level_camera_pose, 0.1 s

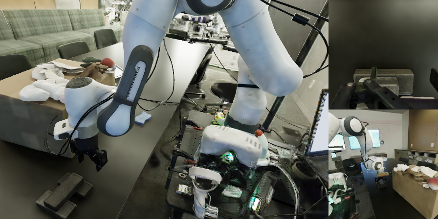R -197 578 458, 2 100 0, 92 -2 -39, 80. Camera 666, 8 53 84, 99 -15 0
R451645364502600500592498461080

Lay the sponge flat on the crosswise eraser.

R466640386500600500591500457080
